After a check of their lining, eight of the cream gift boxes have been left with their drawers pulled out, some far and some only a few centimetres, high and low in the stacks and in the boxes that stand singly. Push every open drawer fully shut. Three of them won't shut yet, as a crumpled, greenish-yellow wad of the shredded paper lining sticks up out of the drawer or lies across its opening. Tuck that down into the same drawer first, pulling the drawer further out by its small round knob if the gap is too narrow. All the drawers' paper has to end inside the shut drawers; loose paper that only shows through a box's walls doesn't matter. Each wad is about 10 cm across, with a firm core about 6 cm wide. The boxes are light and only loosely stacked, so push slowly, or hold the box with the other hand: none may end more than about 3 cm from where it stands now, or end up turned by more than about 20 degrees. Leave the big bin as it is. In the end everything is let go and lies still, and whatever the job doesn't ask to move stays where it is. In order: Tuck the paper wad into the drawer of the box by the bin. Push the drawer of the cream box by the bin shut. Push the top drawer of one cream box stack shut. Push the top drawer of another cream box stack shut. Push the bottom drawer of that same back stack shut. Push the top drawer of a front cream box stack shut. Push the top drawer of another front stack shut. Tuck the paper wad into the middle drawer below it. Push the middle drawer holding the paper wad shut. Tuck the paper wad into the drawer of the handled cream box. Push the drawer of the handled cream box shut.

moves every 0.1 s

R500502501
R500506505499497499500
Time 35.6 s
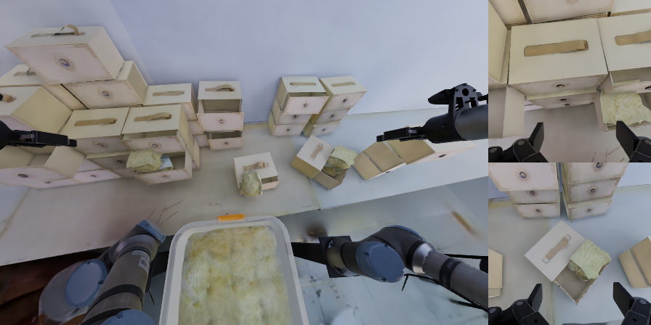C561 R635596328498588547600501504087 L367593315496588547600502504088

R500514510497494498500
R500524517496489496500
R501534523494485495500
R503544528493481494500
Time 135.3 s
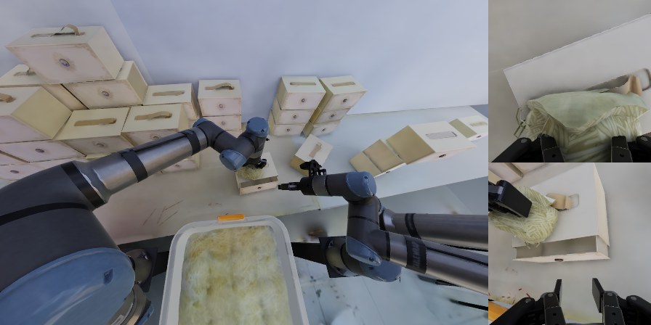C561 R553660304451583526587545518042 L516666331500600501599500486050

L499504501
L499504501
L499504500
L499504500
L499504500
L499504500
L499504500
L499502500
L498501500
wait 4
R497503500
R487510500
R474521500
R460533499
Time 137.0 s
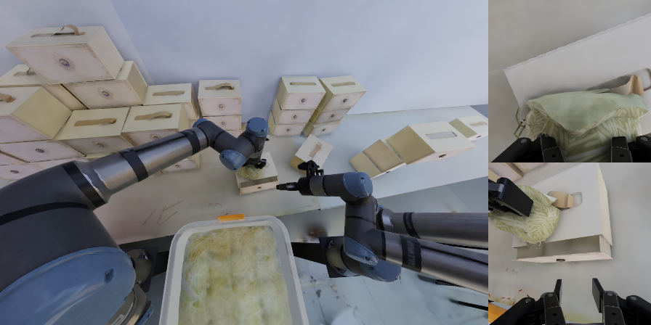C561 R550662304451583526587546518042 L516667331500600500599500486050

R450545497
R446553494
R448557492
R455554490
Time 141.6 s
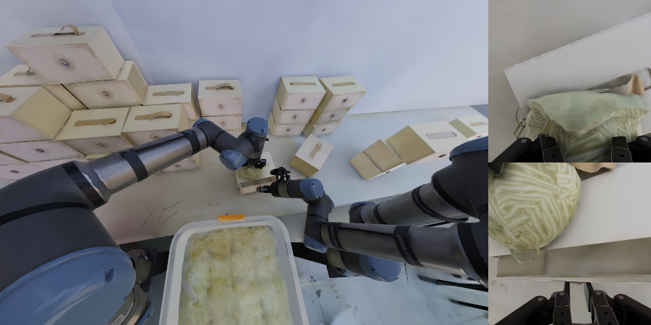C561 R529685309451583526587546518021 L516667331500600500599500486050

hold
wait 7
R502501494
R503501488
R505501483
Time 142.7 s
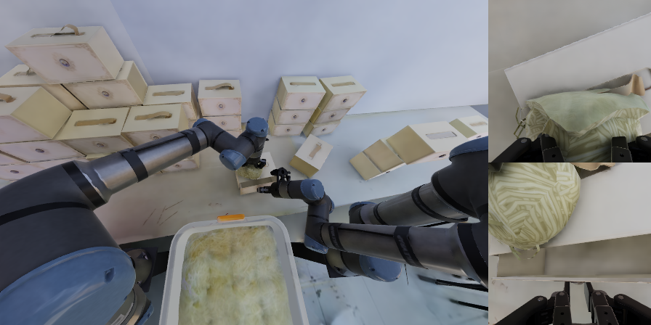C561 R529685308451583526587546518021 L516667331500600500599500486050

R505501483
R505500481
R505500481
R505500480
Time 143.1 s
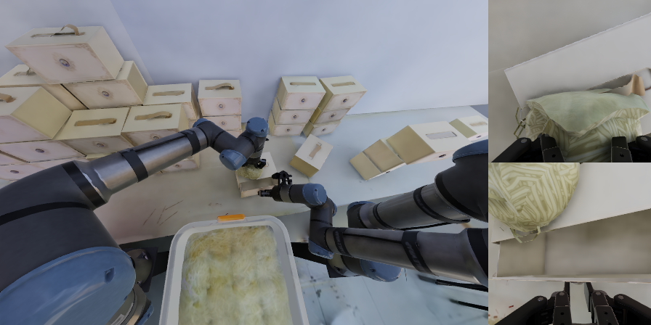C561 R530685304451583526587546518021 L516667331500600500599500486050

R505500481
R504500485
R504500486
R503500487
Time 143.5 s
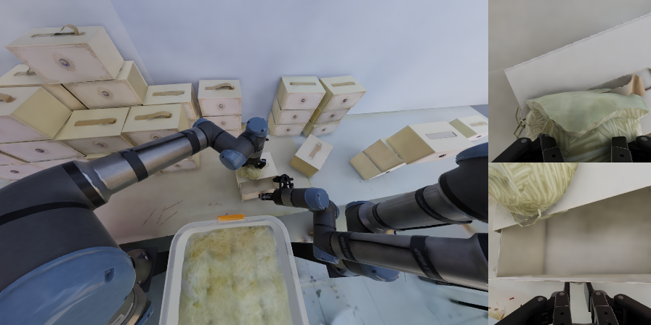C561 R531685300451583526587546518021 L516667331500600500599500486050

R503500487
R503500488
R503500488
R503500489
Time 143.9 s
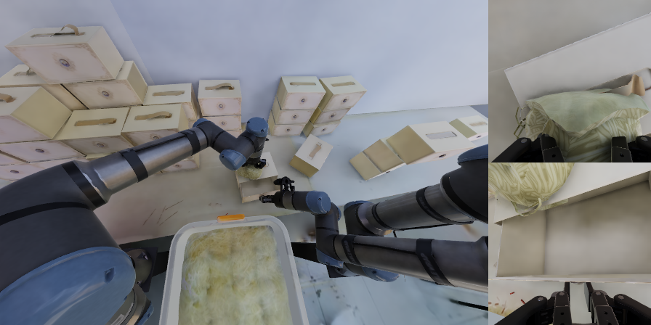C561 R532685297451583526587546518021 L516667331500600500599500486050

R503500490
R502500492
R502500493
R502500494
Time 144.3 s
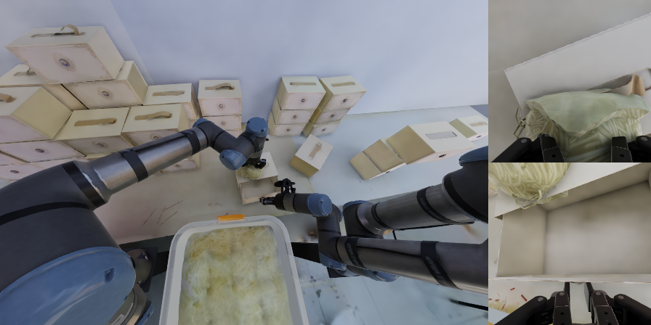C561 R532685295451583526587546518021 L516667331500600500599500486050

R502500494
R502500494
R501500494
R501500495
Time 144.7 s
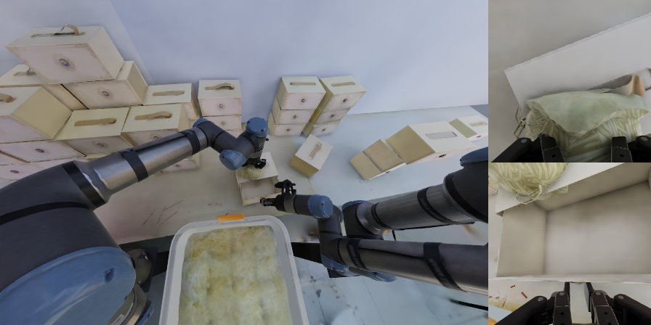C561 R532685293451583526587546518021 L516667331500600500599500486050

R501500495
R501500495
R501500495
R501500495
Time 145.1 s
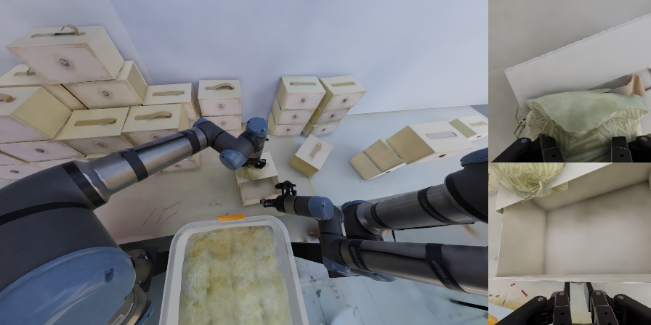C561 R533685292451583526587546518021 L516667331500600500599500486050

R501500495
R501500496
R501500496
R501500496
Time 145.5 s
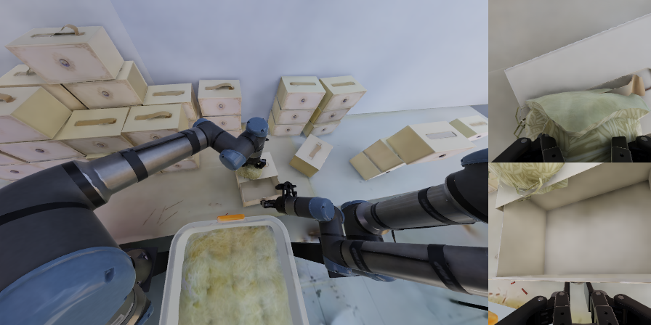C561 R533685291451583526587546518021 L516667331500600500599500486050

R501500495
R501500496
R501500497
R501500498
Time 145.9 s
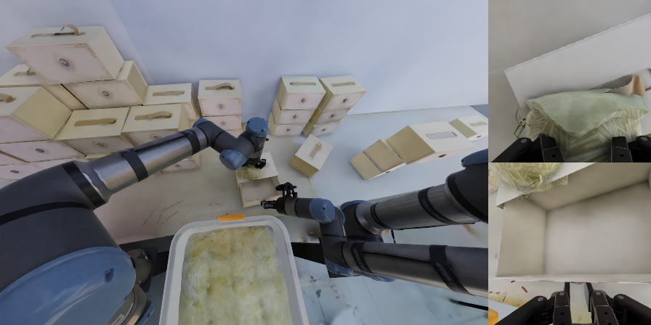C561 R533685291451583526587546518021 L516667331500600500599500486050

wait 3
L503493488500498500490
L506485476500496500490
L508485471500494500490
L509486469500493499490
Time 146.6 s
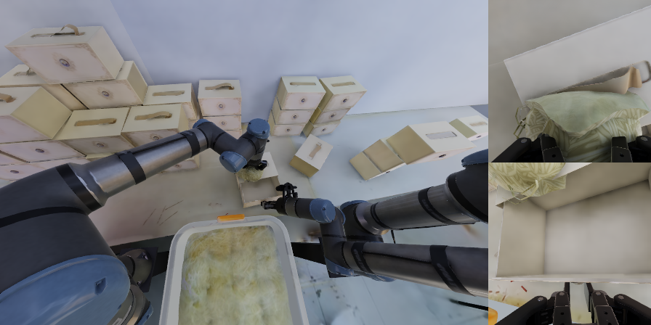C561 R533685290451583526587546518021 L517665327499600500599501489050

L508490471500492499490
L508494473500492499490
L508496474500491500490
L508497475500491500490
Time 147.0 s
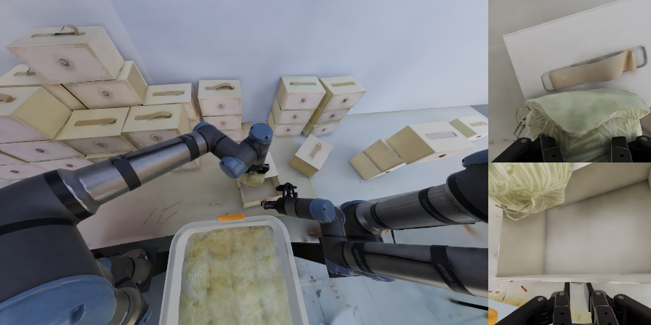C561 R533685290451583526587546518021 L518664320500600500600500496050

L508497476500491500490
L507499476500492500490
L507501477501492500490
L508503477501492499490
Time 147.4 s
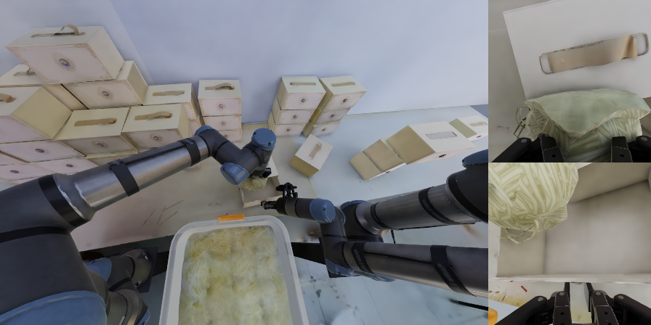C561 R533685290451583526587546518021 L520664315499600499600501503050

L508505477501492499490
L508505477501492499490
L508506477500492500490
L507504481500493500490
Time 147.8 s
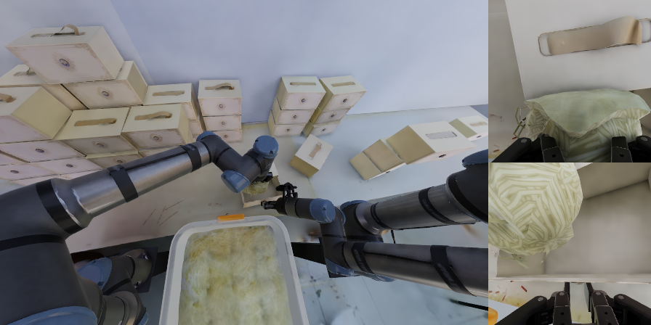C561 R533685290451583526587546518021 L521666309500600500600500510050

L506508486500495500490
L505512491
L504517495
L504521497
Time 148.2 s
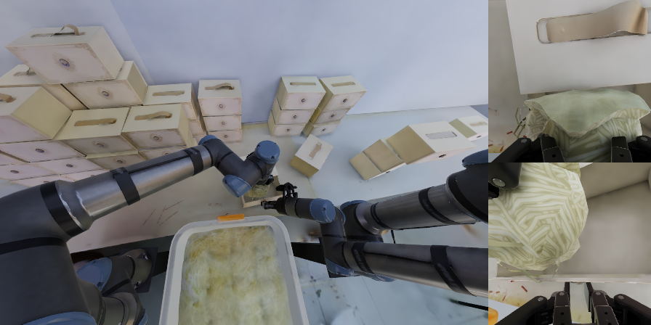C561 R533685290451583526587546518021 L522668307500600500599500513050

L503523499
L504524499
L504524499
L503518499
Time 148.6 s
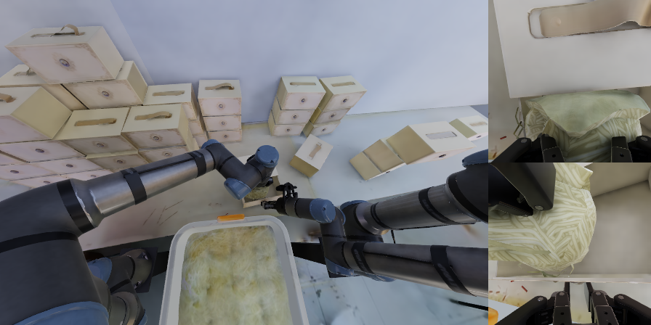C561 R533685290451583526587546518021 L523674307500600500599500513050

L503519499
L503519499
L503520500
L503520500
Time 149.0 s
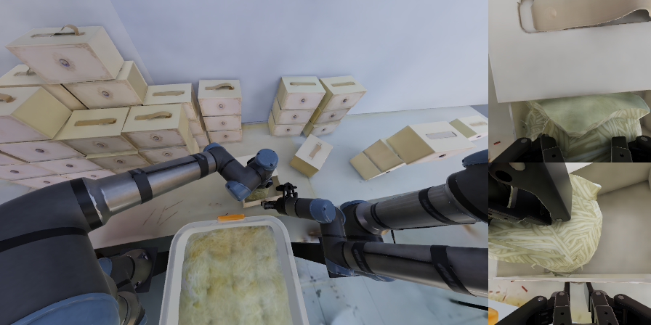C561 R533685290451583526587546518021 L524679307500600500599500513050

L503520500
L503519499
L503517499
L503515499
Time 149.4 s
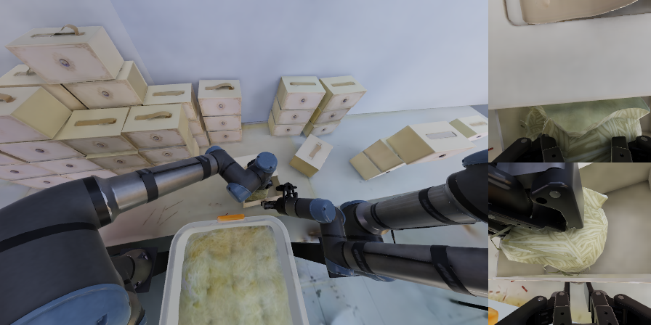C561 R533685290451583526587546518021 L524683307500600500599500513050

L502514499
L502512500
L502511500
L502510500
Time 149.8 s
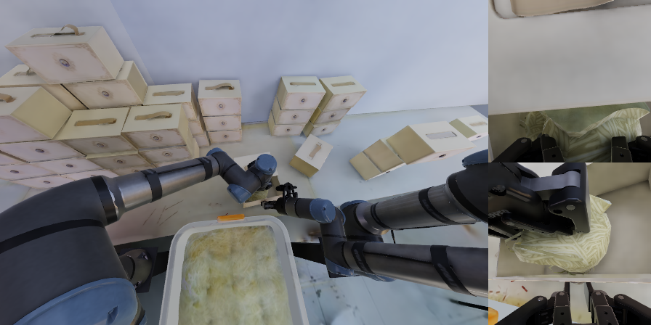C561 R533685290451583526587546518021 L525687307500600500599500513050

L502509499
L502508499
L502507499
L501506499
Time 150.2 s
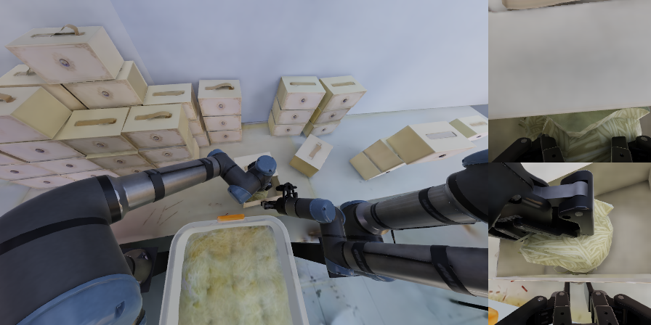C561 R533685290451583526587546518021 L525689307500600500599500513050

L501506499
L501505500
L501505500
L501504500
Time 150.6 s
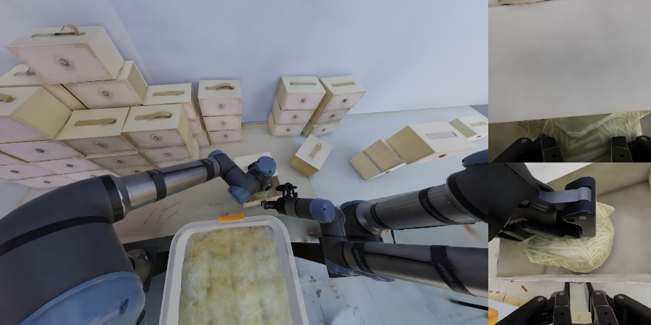C561 R533685290451583526587546518021 L525690307500600500599500513050

L501504500
L501504499
L501504499
L502504499
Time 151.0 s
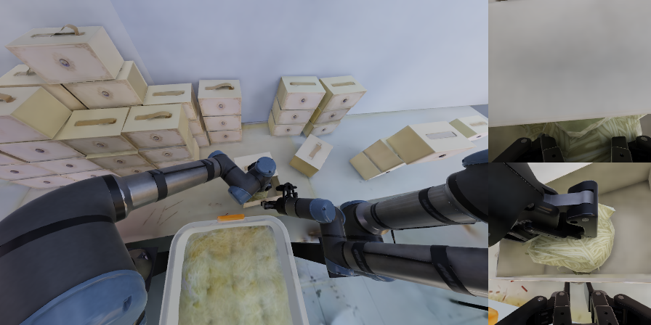C561 R533685290451583526587546518021 L525691307500600500599500513050

L502504499
L502504499
L501504500
L501504500
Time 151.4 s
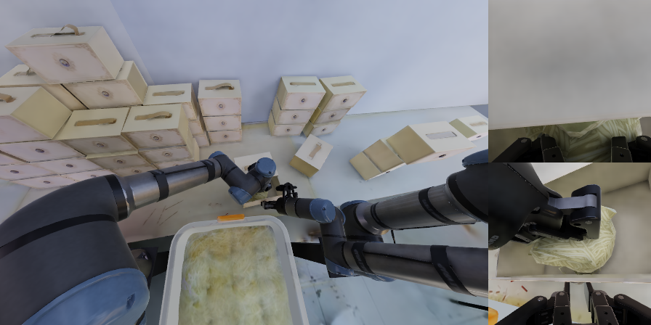C561 R533685290451583526587546518021 L525692306500600500599500513050

L501503500
hold
hold
hold
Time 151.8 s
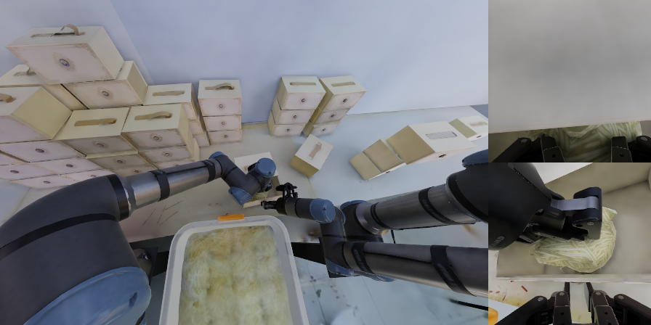C561 R533685290451583526587546518021 L525693307500600500599500513050

hold
L500499499500500500515
L500499499500500500515
L500499499500500500515
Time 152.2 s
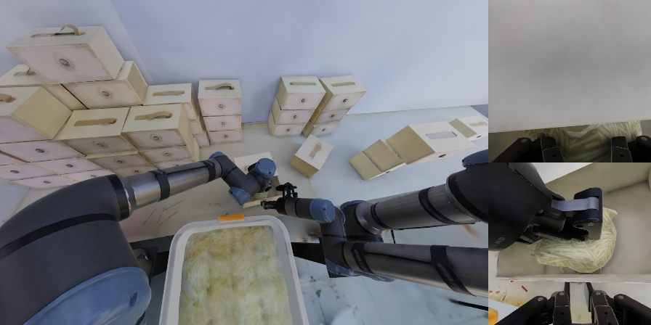C561 R533685290451583526587546518021 L525693306500600500599500513050

L500499500500500500515
L500499500500500500515
hold
hold
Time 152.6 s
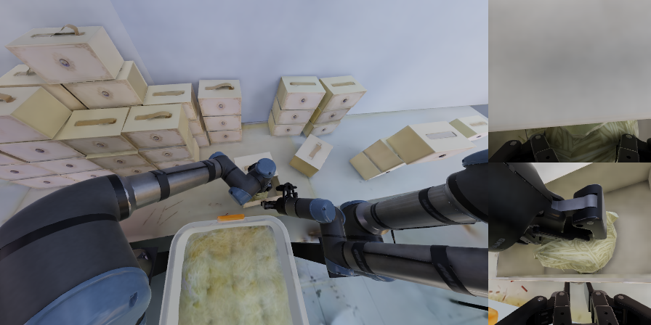C561 R533685290451583526587546518021 L525693306500600500599500513065

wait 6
L499483501
L498466501
L497443501
L496426501
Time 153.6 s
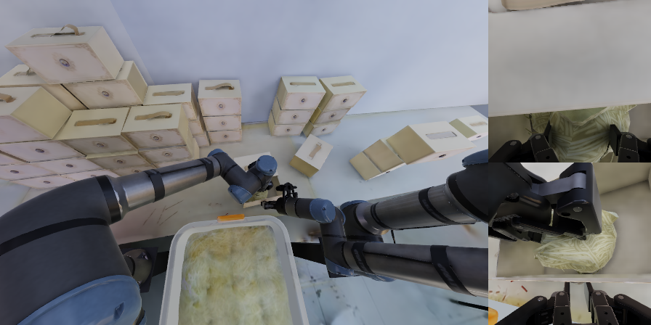C561 R533685290451583526587546518021 L525686306500600500599500513065

L489416500500500500523
L483411498500500500523
L484432498500500500523
L473435495500500500523
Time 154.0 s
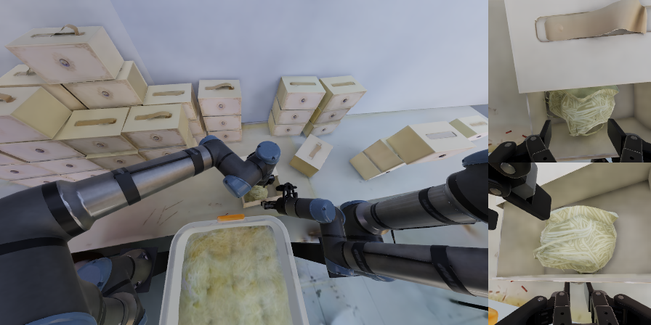C561 R533685290451583526587546518021 L522666306500600500599500513079

L463437493500500500516
L453433490
L446430488
L442428487
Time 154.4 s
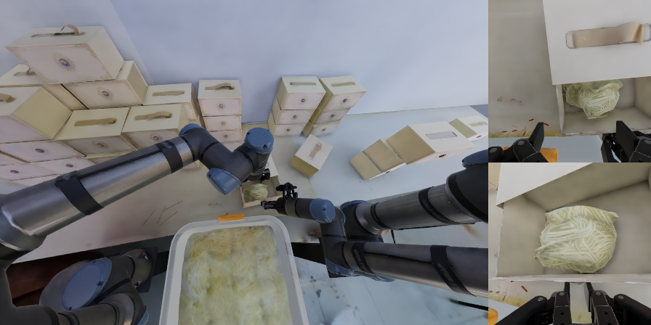C561 R533685290451583526587546518021 L512650305500600500599500513087

L454446489
L454445489
L458452490
L459453491
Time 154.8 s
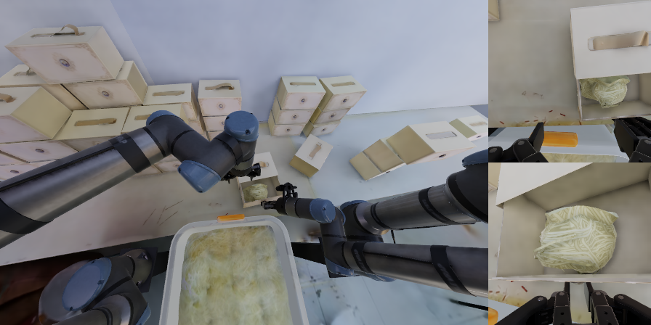C561 R533685290451583526587546518021 L501636303500600500599500513087

L469465493
L479477495
L489487497
L494494499
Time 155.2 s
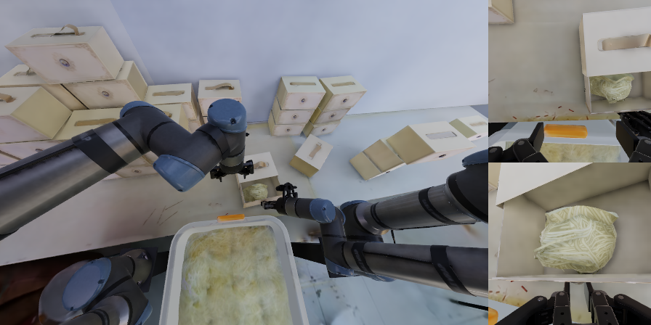C561 R533685290451583526587546518021 L495629301500600500599500513087

L498498500
hold
L502502501
L502503501
L502503501
L502503500
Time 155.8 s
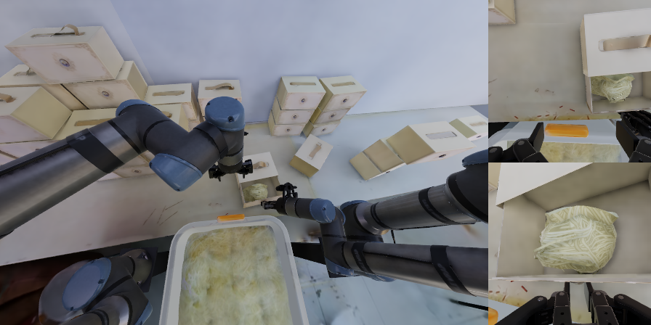C561 R533685290451583526587546518021 L494628301500600500599500513087

L502502500
hold
hold
hold
